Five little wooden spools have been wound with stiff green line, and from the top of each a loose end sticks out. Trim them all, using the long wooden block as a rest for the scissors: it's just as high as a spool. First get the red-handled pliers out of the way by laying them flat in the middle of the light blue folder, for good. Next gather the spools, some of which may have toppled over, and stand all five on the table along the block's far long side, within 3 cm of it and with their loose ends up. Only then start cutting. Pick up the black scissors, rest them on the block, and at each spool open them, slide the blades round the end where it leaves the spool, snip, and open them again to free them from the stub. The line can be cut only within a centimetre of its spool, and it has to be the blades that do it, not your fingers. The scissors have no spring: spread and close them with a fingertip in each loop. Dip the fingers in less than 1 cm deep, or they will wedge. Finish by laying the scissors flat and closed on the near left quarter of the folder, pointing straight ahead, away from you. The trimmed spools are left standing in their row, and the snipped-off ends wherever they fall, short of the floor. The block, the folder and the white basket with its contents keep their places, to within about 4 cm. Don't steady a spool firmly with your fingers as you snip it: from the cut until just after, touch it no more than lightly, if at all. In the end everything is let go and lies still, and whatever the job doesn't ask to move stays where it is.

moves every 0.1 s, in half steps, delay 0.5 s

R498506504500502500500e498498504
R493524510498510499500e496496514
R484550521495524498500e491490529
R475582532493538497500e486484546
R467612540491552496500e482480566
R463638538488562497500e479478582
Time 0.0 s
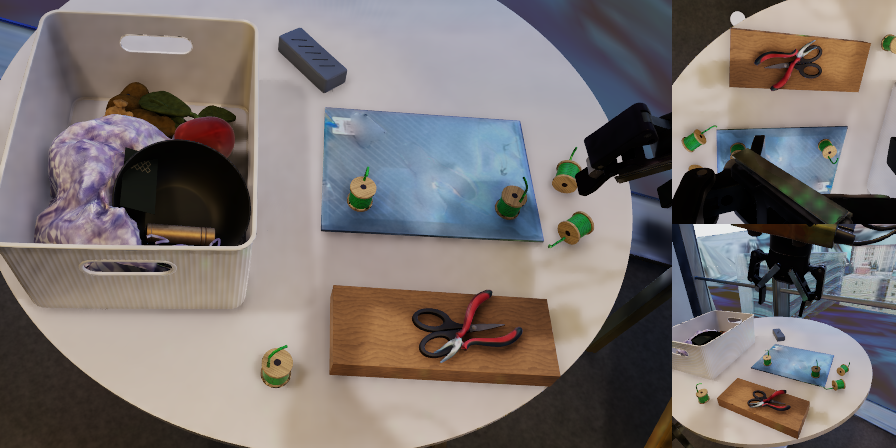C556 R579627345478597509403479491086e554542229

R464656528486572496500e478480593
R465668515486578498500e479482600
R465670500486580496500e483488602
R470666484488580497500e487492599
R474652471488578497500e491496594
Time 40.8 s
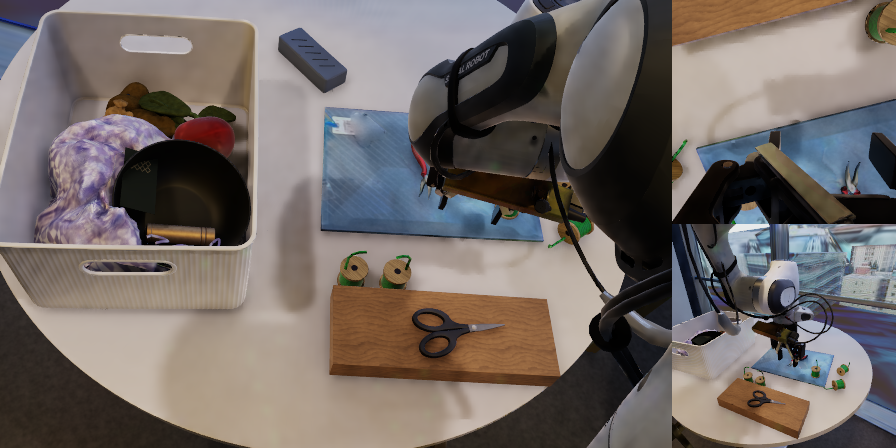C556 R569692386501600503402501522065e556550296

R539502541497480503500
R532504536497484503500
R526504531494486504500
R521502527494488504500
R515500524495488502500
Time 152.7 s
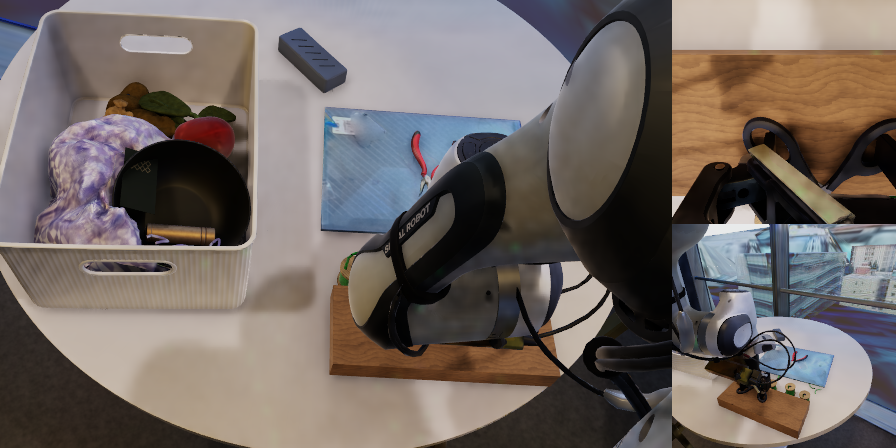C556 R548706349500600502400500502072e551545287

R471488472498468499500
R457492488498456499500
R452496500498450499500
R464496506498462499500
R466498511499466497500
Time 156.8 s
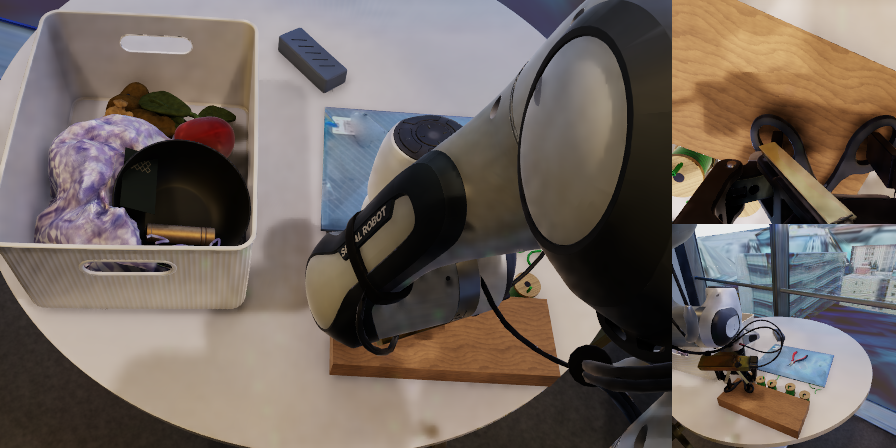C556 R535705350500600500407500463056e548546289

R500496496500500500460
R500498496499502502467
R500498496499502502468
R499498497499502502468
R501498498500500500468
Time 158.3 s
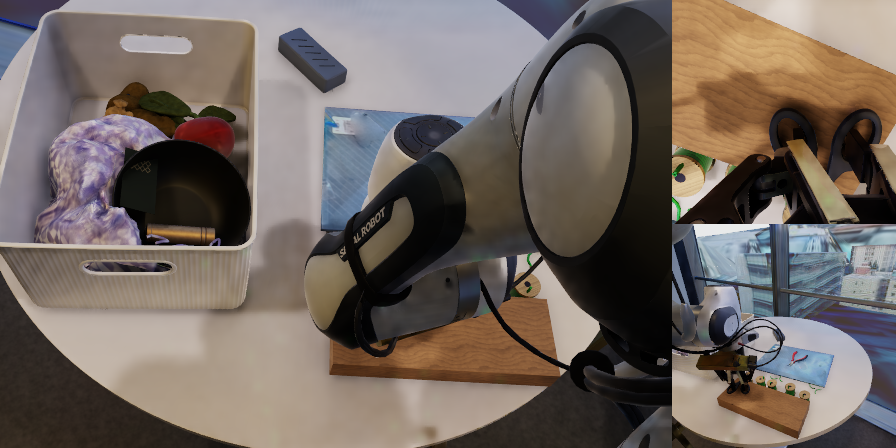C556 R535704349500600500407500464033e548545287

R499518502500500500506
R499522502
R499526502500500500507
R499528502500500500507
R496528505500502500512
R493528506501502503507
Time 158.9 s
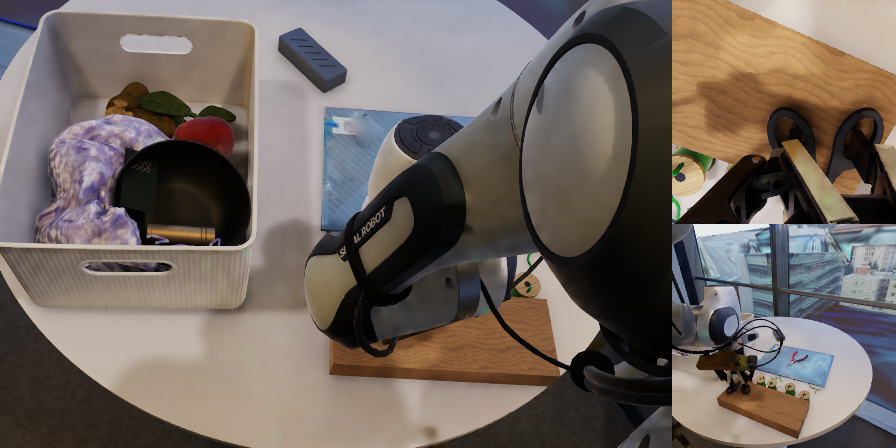C556 R535704349500600500407500464038e548545287

R493528506501502503513
R491530505501502503507
R491530505501502503513
R491532505499502502507
R491534505499502502514
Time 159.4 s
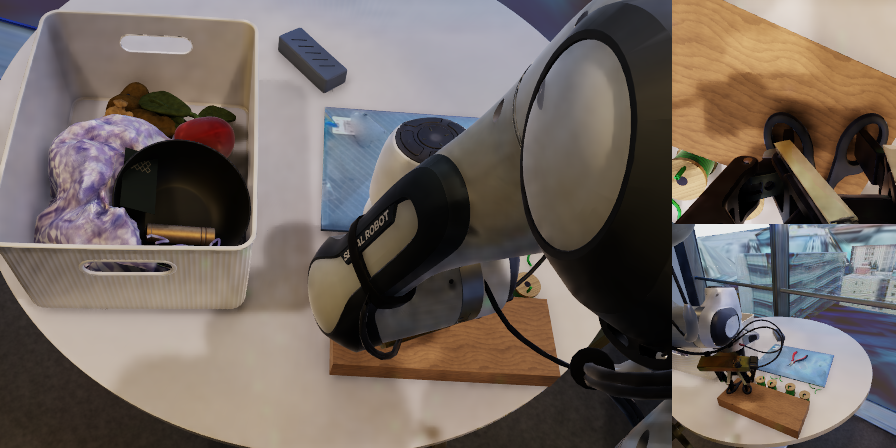C556 R536705349501600500407501463052e548545288

R491534505499502502510
R491528505501502503506
R491522505
R491508505
R492494503
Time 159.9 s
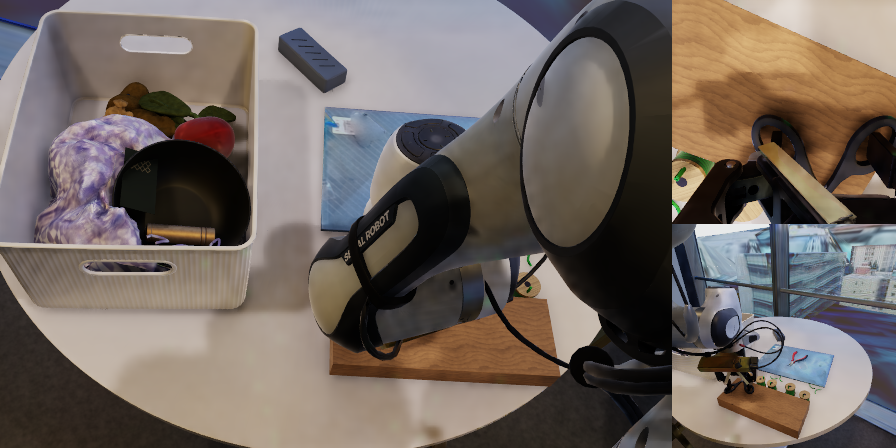C556 R536706349501600500407500463068e548545288

R492484503
R494474504
R502476490
R509482475
R514490464
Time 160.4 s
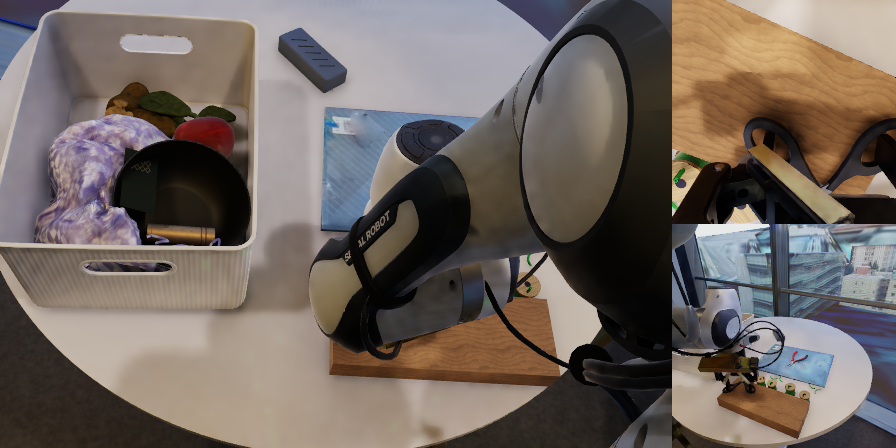C556 R535706349500600500407500463072e548545288

R514496463
R512498468
R506498481
R503504488
R501508494
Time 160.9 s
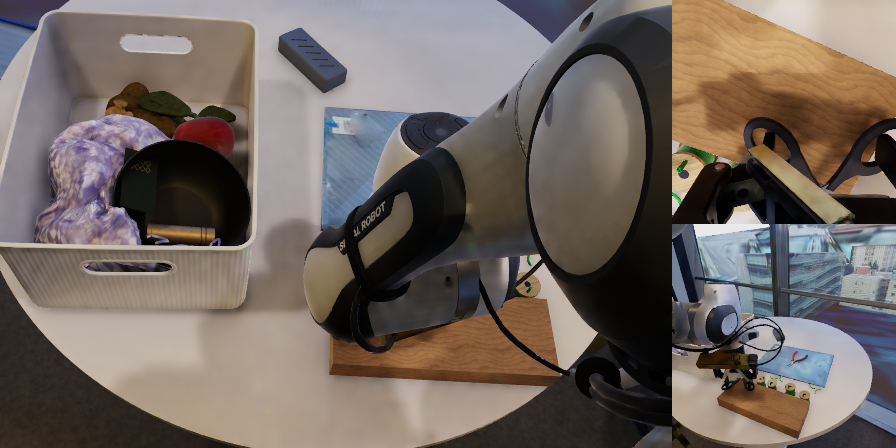C556 R536703347500600500407499463072e548544284

R499510497
R499514502
R499520506
R499520508
R496518509
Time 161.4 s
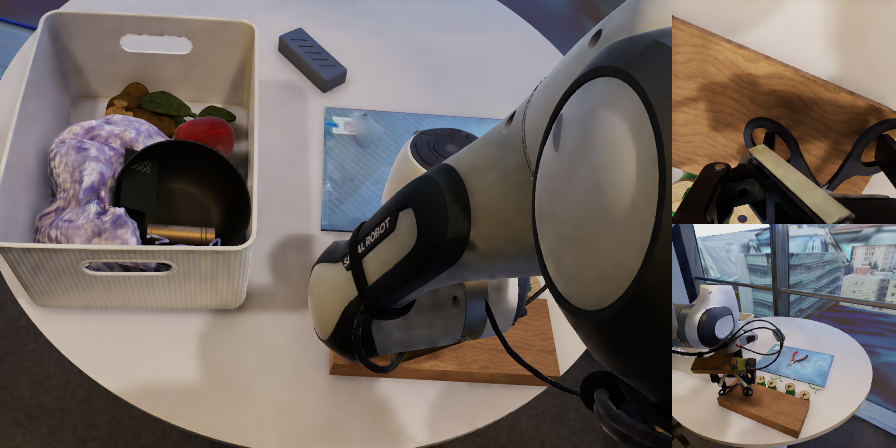C556 R537703342500600498407500463072e547543282

R493516510
R491514509
R491514509
R491514509
R492514508
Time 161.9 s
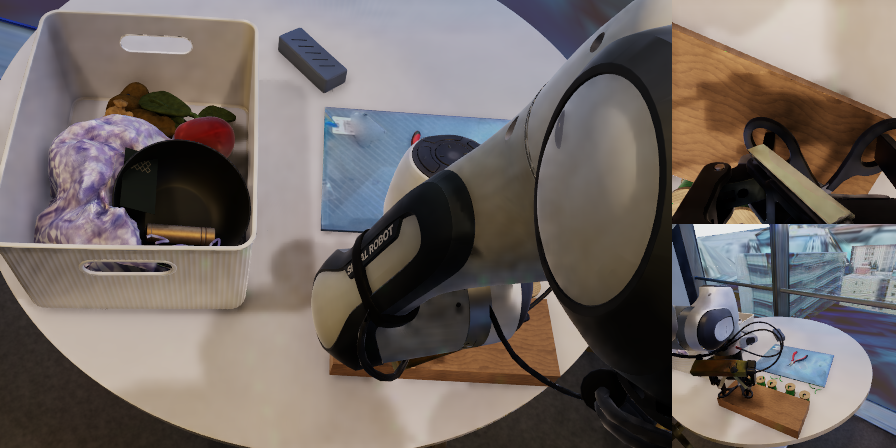C556 R538703341500600498407500463072e548543282

R494510504
R494506504
R496500505
R498498505
R499496506
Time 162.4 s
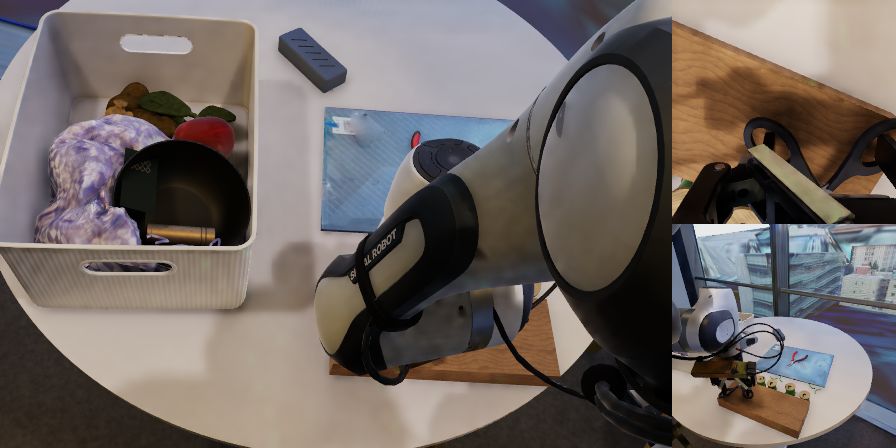C556 R538705342500600500407500463072e548543283

R502496505
R504498502
hold
hold
hold
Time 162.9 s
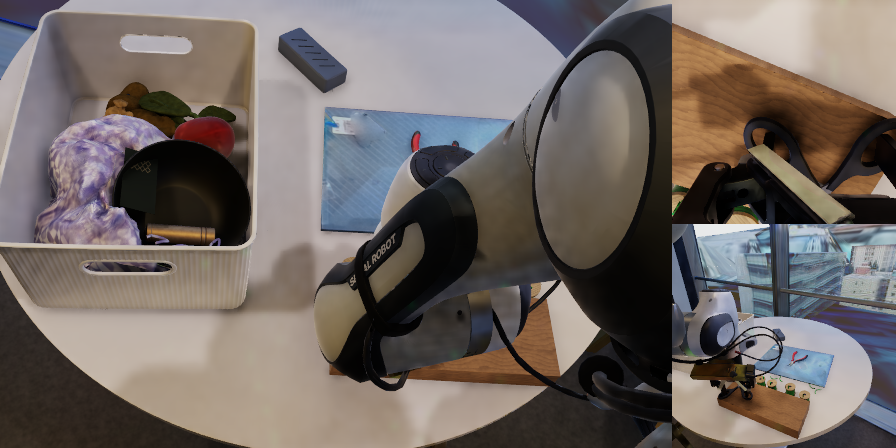C556 R537706343499600501407499464072e548544285

hold
R501498498498500499489
R501498498498500499489
R501496498498500499480
R502494496498500499489
R502494496498500499480
R501494494496500498489
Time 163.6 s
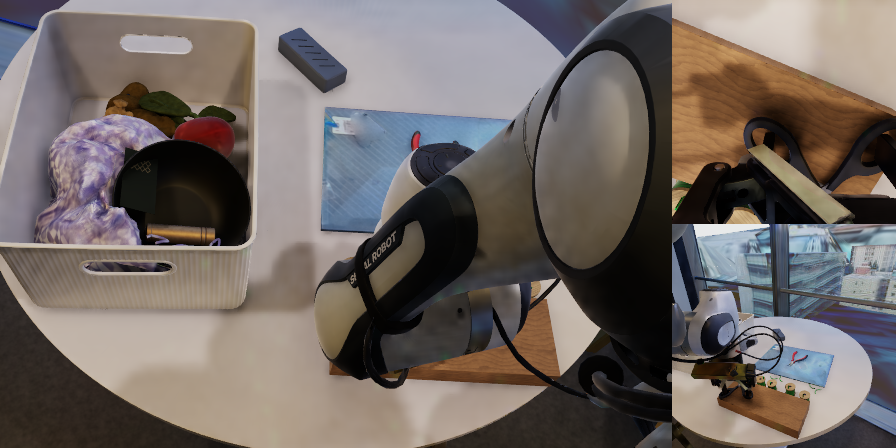C556 R537705343499600501407499464071e548544285

R501494494498500499460
R500494496498500499460
R500500500500500500460
R500500500500500500468
R498502499500500500476
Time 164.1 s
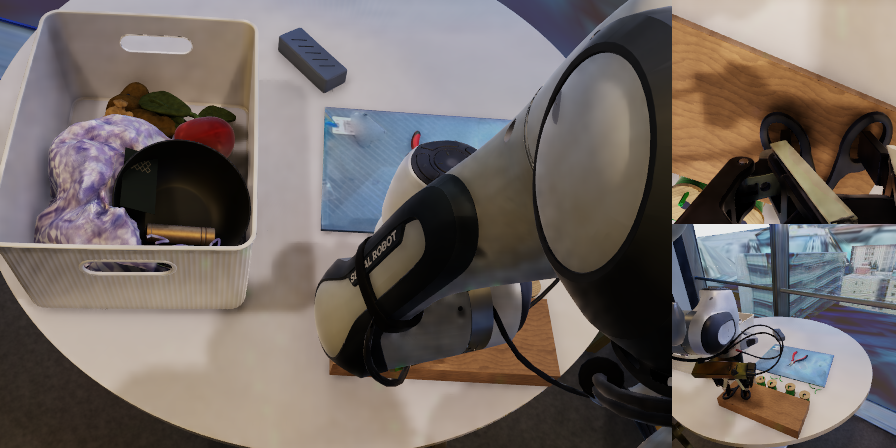C556 R537705343499600501407500464042e548544285

R499502497500500500482
R499502497500500500482
R499484493500502500482
R499466488
R500424485500504500490
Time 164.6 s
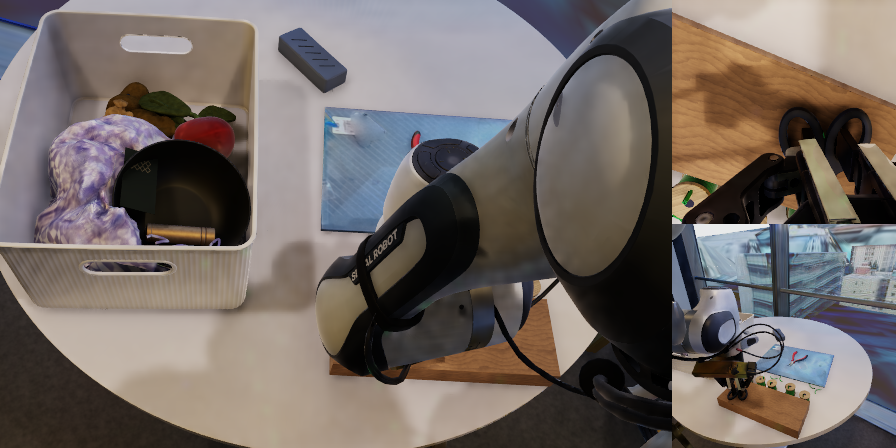C556 R538704344500600501407500464019e548544284

R504386480500504500490
R511390509501506498490
R513408539502508496490
R513436560501510498490
R509468578499514502490
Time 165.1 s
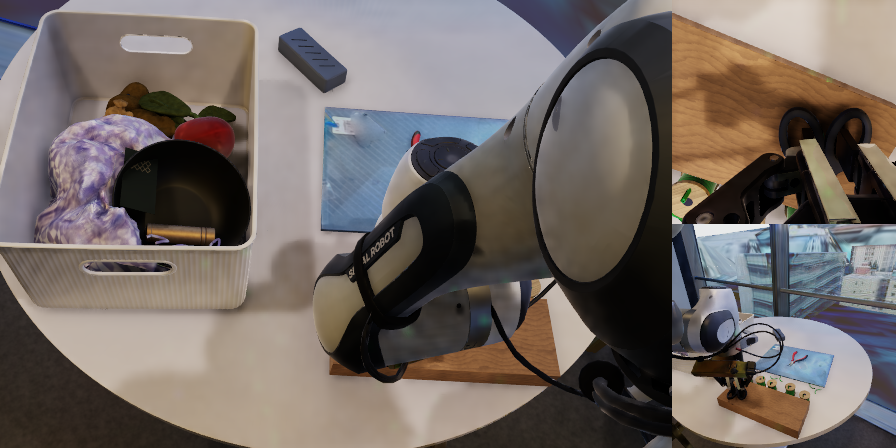C556 R537703344499600501406499465019e547543281

R508488591497514503490
R506502599497514503490
R502512575495510502490
R503514578495510502490
R503514582495512502490
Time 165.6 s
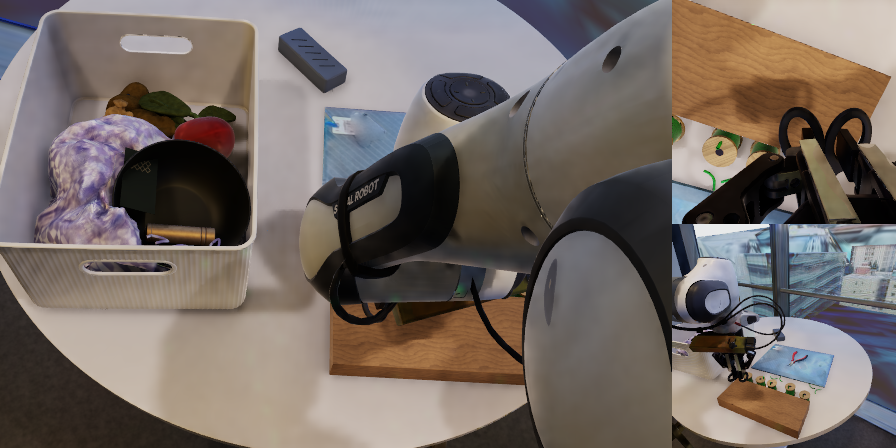C556 R539686353501600502404501471019e544540270

R505510596495514502490
R505510577495510502490
R505510581495510502490
R504512585495512502490
R505510596497512501490
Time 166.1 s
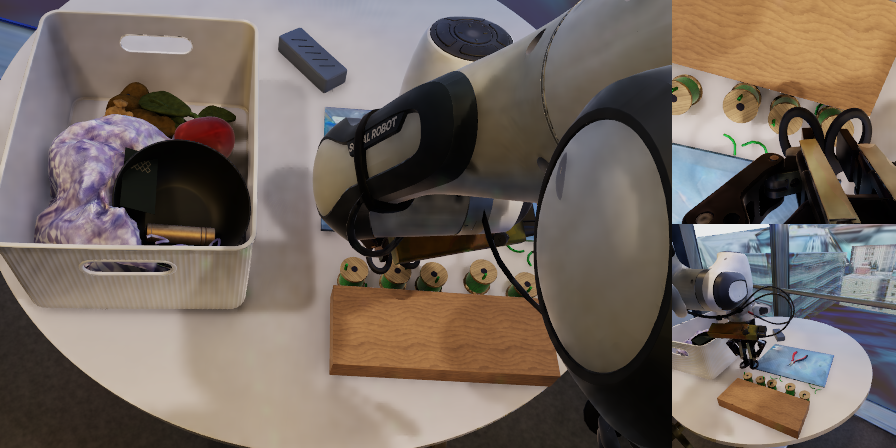C556 R539686367501600502403501477019e547542280

R504512605497514501490
R503514606497514503490
R500514579495510502490
R497526562495508502490
R495536550496506500490
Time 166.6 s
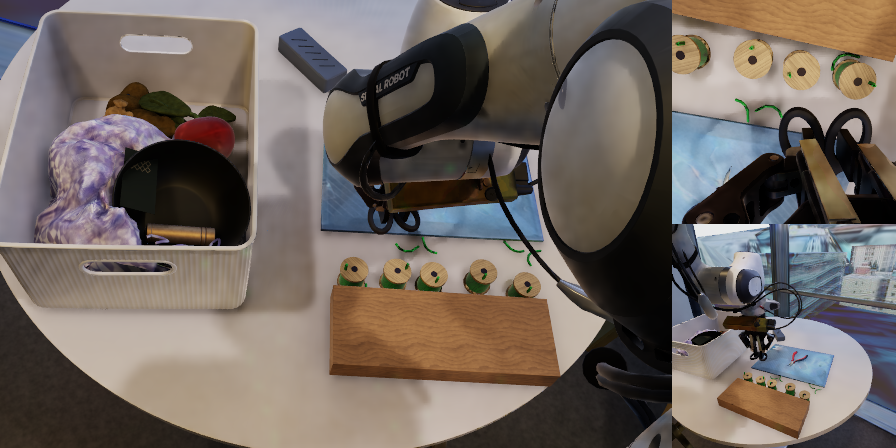C556 R541686380501600502402501483019e550546289

R494550534
R494558524
R494564515
R494564513
R494564515
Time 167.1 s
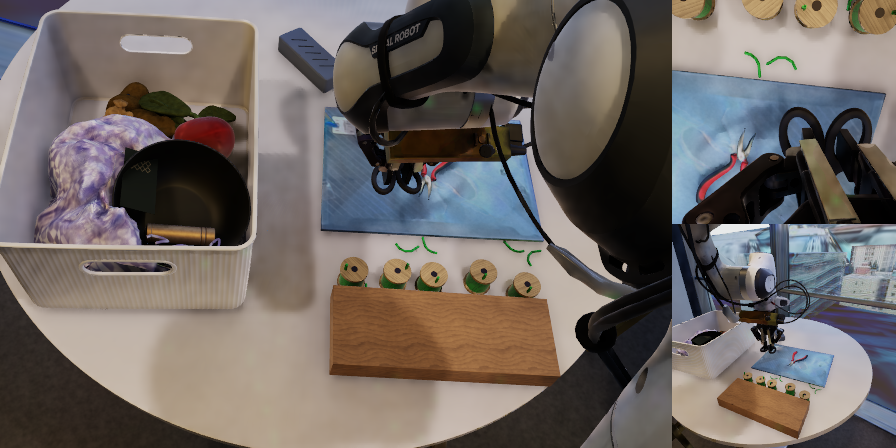C556 R542688394500600501401500489019e553552299

R492564514
R492562514
R492556514
R492548514
R494540515
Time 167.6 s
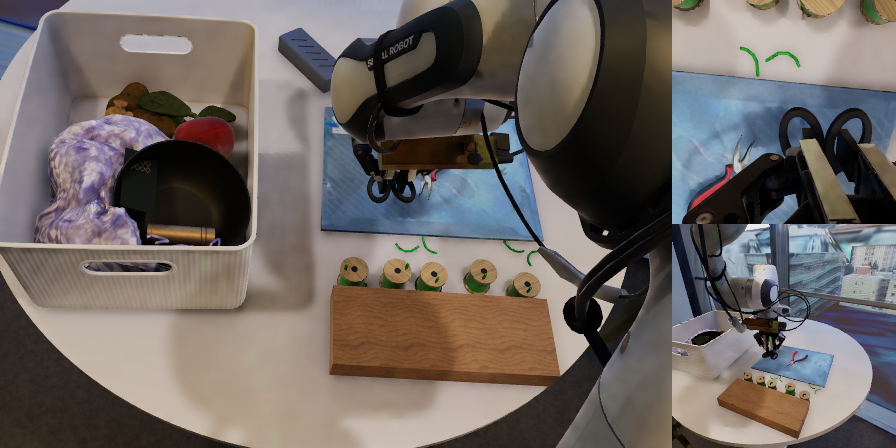C556 R542698395501600498401501490019e554558307

R494532515
R494524515
R492520512
R492518512
R492516512
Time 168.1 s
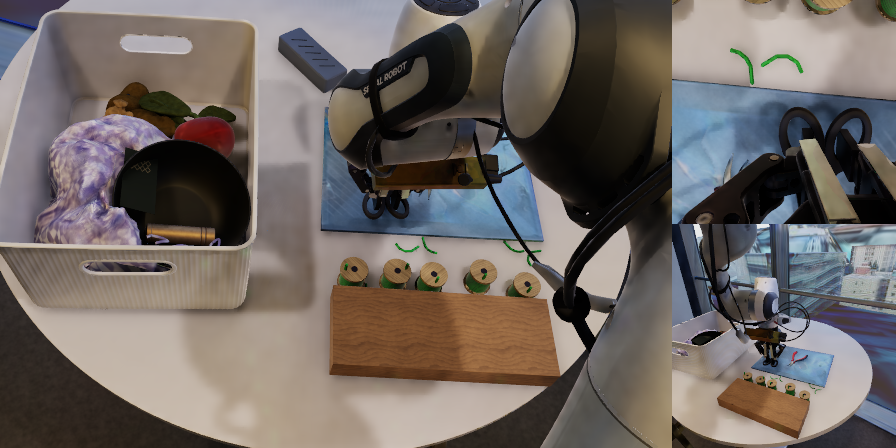C556 R542706395501600498401500490019e554561311

R493516510
R493518510
R493518510
R493520510
R495520511
